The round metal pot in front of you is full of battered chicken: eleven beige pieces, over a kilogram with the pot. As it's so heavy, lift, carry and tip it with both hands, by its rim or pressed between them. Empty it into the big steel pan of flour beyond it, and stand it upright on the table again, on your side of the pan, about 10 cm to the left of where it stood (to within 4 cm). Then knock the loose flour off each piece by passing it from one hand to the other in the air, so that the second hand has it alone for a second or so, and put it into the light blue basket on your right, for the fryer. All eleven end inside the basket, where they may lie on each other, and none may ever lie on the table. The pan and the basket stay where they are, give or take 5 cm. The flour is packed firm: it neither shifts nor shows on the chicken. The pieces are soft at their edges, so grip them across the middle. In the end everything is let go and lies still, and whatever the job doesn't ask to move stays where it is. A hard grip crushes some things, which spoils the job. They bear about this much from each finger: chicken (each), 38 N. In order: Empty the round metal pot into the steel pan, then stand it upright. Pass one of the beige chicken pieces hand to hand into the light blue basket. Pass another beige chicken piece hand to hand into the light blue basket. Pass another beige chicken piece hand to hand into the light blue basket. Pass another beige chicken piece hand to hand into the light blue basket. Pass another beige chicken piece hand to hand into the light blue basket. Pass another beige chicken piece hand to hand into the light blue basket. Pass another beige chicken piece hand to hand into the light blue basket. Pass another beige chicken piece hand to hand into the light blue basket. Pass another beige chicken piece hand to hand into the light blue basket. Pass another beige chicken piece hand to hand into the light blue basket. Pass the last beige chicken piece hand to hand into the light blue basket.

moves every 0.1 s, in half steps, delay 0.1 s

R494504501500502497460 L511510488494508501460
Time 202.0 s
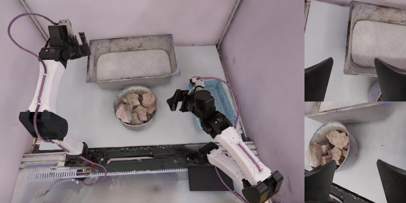C562 R531687353455543578587540528084 L415665406492559580597487519085

R487508501498504496460 L519518477488514503460
R480512500497508493460 L532532462479524505460
R478516504496510492484 L543538450475532507484
R479512509497516490489 L554544443471538509489
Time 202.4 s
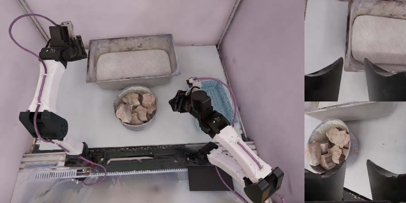C562 R527690352455547576588538528033 L418669403496565576598489514033

R482508512499518492500 L557544438470540508500
R481500513500520493500 L557540438471542509500
R481492516504520495500 L556540439470542508500
R482488519505520496500 L556544439469544509500
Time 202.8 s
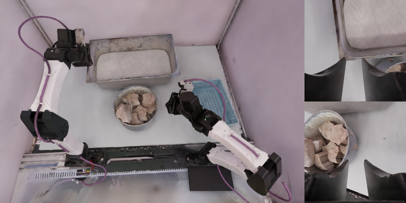C562 R524696351462554575591533523031 L425675397505574567600493500031

R480486518505520496500 L558548440466544510500
R478488516504520495500 L557552445466544510500
R476488517504520495500 L558554450464544509500
R478488516505520494500 L558548453464544509500
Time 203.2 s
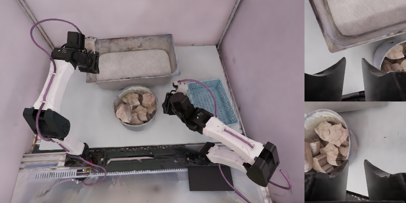C562 R520698352468557576594529518031 L433682389514584553598496481031

R479492515505520494500 L559542456467544508500
R481494513503520492500 L559536459468546507500
R482496512503520492500 L560536457468546507500
R482496512503520492500 L559536459466546505500
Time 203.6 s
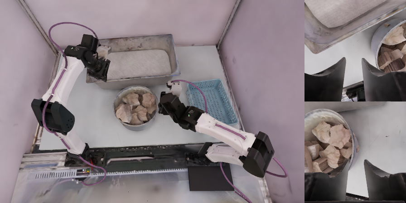C562 R515700353475559577596525512031 L442691383518592534592495462031

R482496512503520492500 L558536460466544505500
R490490510504516495500 L542524469475532504500
R490490510504516495500 L537520472478530504500
R494488508504514495500 L531514473479526502500
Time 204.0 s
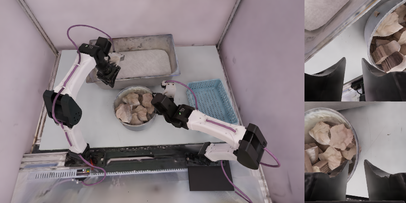C562 R512703353481561577598521507031 L450698379519597516584492447031

R491490509504512495500 L532510479480526500500
R493490507504510495500 L530512479482522502500
R497490508505510496500 L525510479482520502500
R495488506505510496500 L522506479484518501500
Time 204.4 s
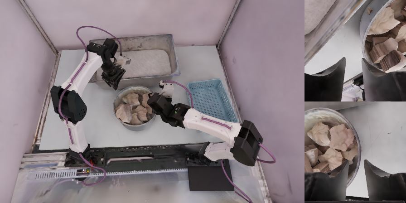C562 R510704354485563577598519503031 L454701378518598505578489439031

R495488506505510496500 L520502482486516499500
R495488506505508496500 L520502482488514499500
R498488506505508496500 L519502484488514499500
R498486506505508496500 L520502482488514499500
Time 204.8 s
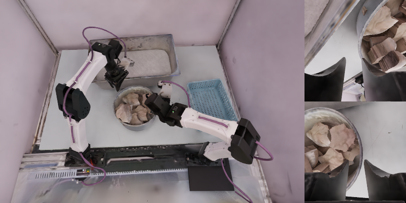C562 R509704354487563577598518502031 L457703377518598501575488435031

R498484506505508496500 L516498484488512499500
R498484506505506496500 L511496485491508499500
R501484506507506497500 L505494486492506497500
R504486505507506497500 L504492488494504498500
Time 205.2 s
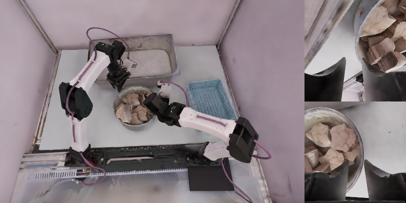C562 R508705354488564576598518500031 L458704377517599498573486433031

R504484505507506497500 L504492488494504498500
R504484505507504497500 L504492488494504498500
R502486504507504497500 L504492491495504496500
R502490504 L503496492
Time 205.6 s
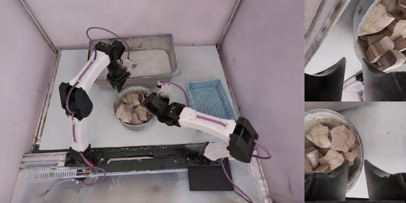C562 R509704354489562578599517500031 L459703376517598497572485432031

R503496502 L504500495
hold
hold
hold
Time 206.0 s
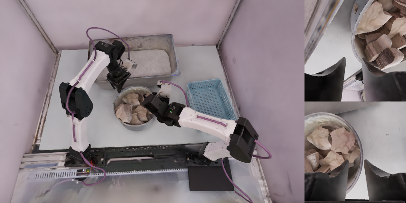C562 R509703355491561579599516499031 L459703375518598495571483432031

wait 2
R503504500 L502502501
R504504501 L506506499
R508512503 L507516497
R510518507 L508524496
R509534514 L506542495
R506548519 L507548497
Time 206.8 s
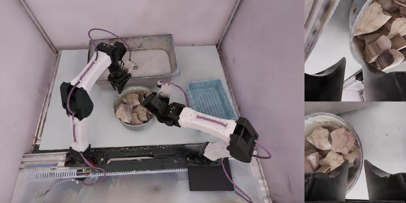C562 R509703355491560579599517498031 L460706374517598493570482431031

R504546518 L506538502
R498544516 L506528505507496497500
R492538514498494503500 L507522507510496497500
R492538514498494503500 L504522505507496497500
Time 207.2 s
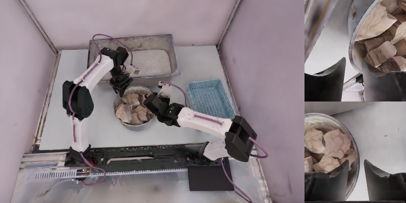C562 R510708357493560579599516497031 L460712373517598491570482431031

R493538513496494502500 L503518502507494497500
R496534509497494500500 L502508504507494497500
R497532508497494500500 L503508502507494497500
R498532506499494502500 L502508501506494499500
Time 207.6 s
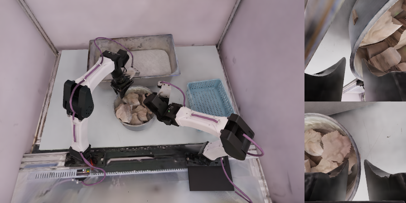C562 R510711359493561579599516497031 L461716373517598491570482431031

R498534506497494500500 L502510501506494499500
R498532506497494500500 L501508498506494499500
R499524504497494500500 L500502500506494499500
R499520502499494502500 L500498500506494499500
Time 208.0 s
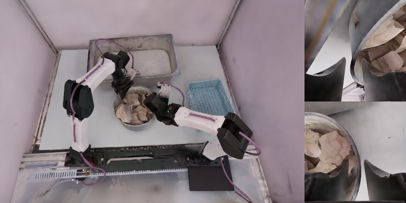C562 R509713360493561579599516497031 L461719374517598492570482431031

R501518498497494500500 L499492502506494499500
R501518498 L498492499506494499500
R501516498497496500500 L497492498503494500500
R501514498 L497492498503494500500
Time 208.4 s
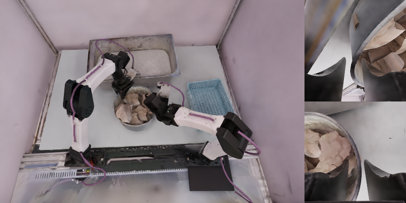C562 R509714361492561579599516498031 L461719374517598492570482431031

R501508498 L497492498
R498504499 L498492499
L497492500
L498494503
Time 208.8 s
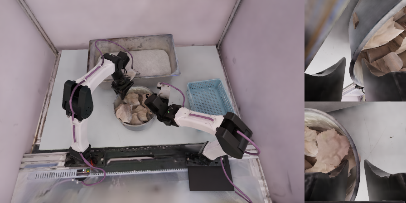C562 R509716360491561579599516499031 L461719373518598493571482432031

hold
hold
hold
hold
R502500501500500500469 L498502499502502501469
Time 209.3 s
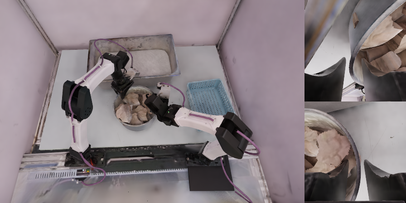C562 R509716360490561579599517499031 L462718373518598494571483432031

R502500501500500500469 L500502500502502501469
R500500500500500500481 L498502499502502501481
R498500499499500502493 L501500498500504500494
R498500499499498502493 L501500498500506500494
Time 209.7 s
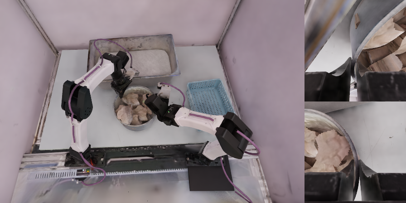C562 R510716360491561579599516499008 L461718374517598495573484434007

R498500499499498502493 L501500498500506500494
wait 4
R498494499 L500494500500502500494
R499488502500500500493 L498488499500500500494
R499468502503498500493 L498468499503498500494
R498446503 L498448499
R496414509508492499493 L494416498510492497494
R492384514512488497493 L489384495515488496494
R489358522521482495493 L484362491519482494494
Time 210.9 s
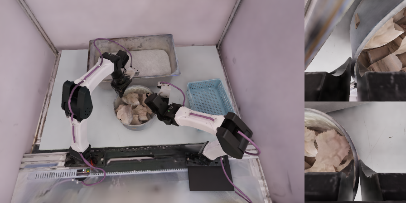C562 R510714361491562578599515499008 L461716374517598495573484434007

R484342526525478496493 L478348486525476493494
R478336531531474495493 L472344485526472492494
R475336534532472496493 L471350482525470489494
R473340537534470495493 L473360483525468486494
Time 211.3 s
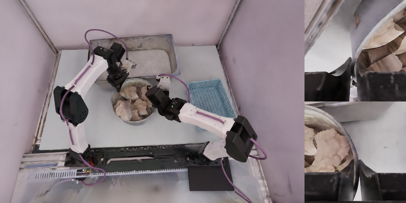C562 R508697364486555582599511510008 L459698374519598509578491438007

R475342538535470493493 L476366485526468484494
R475340541536470491493 L478370489527468483494
R474336543539470491493 L480372493530470482494
R473336547541472490493 L481376499531470481494
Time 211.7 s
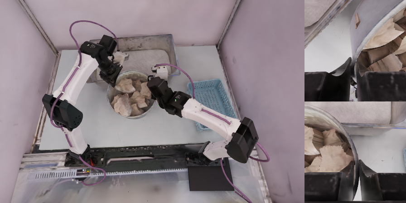C562 R506684369478549584598506521008 L455687374520596520584494446007

R470338552541472490493 L481380506532472479494
R464344560541472490493 L480388518532472479494
R462346566543472489493 L481394526535474479494
R461352571544474490493 L481400536535476479494
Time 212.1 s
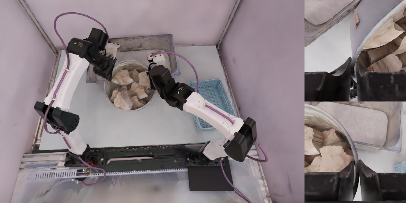C562 R503669377471540587594496534008 L452674375522591534590494457007

R463352572546474491493 L483402544538476478494
R470370555541480498493 L490414537536484481494
R476382540537484500493 L498424530532488483494
R477382545539484501493 L498426540534490483494
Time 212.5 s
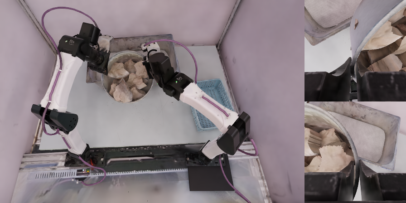C562 R500662385465536587590488541008 L450669379522588542593494465007

R473370562543482499493 L494418553538486481494
R471370561544484500493 L493418554538488481494
R469366571546482501493 L495416568543488482494
R471368578548482502493 L497418579544488483494
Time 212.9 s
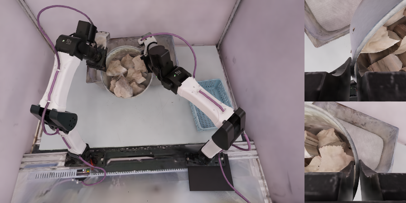C562 R497659391461533586587484546008 L447667383522585547595493470007

R477374570545484503493 L502424573542490483494
R478382578545484503493 L501430587543492484494
R479390584544486504493 L504438594542492486494
R482392573542488503493 L506440588539494486494
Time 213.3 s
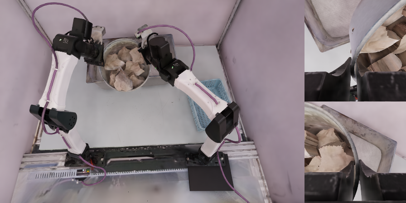C562 R494655401455528584583479552008 L445665389520581555597492476007

R482400580541486505493 L504448597538492488494
R484402584540486506493 L507450599538492488494
R486396571541486508493 L507444589538492488494
R485400576541486508493 L507450596538492488494
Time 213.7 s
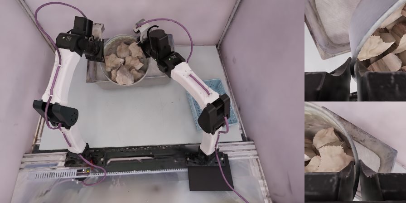C562 R491658414449528581578476557008 L444669399517579558598491483007

R487404577540488509493 L509456597538492488494
R488398565540490509493 L507450589538494488494
R491406570540492506493 L510462599537496487494
R497418586541494505493 L516480618535496486494
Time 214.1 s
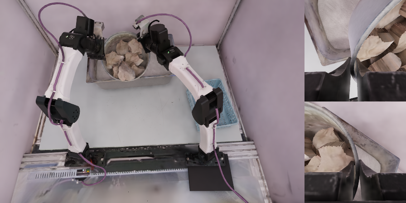C562 R489661421444529578575477562008 L443671402516579559599490486008

R499420583543496506493 L517482621537496487493
R510428589543504502493 L528496639537500482493
R523434588545510496492 L536514645534504480493
R522432582545512496492 L537518640532506479493
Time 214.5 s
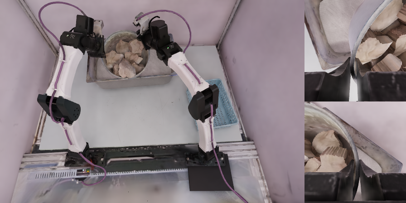C562 R489662427442529576573477565009 L443671407517576562599489487008

R529438575544516490492 L549530641530512475493
R528426550544518487492 L549518617528516471494
R521384530549514491492 L538474591533514475494
R522354524558516488492 L544448596542518469494
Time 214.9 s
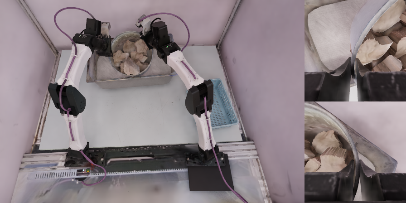C562 R495674438451533581575469558009 L449688423525575561597482483008

R513350517555512493492 L536434580541516473494
R506352512552508496492 L530428568540512475494
R497354508549502501492 L523422554537510480494
R492354504548500502492 L516418546534506483494
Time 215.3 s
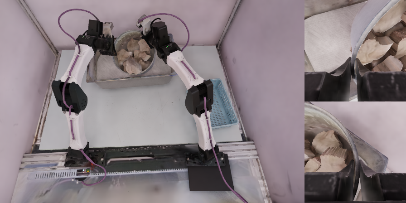C562 R498673440457533584576463554009 L452690427531572562595479478007

R501354508552506496492 L531428567539514476494
R501354508552506496492 L530428564539514476494
R507354510557510489492 L542434579544518470494
R510354510558512485492 L548438584547522470494
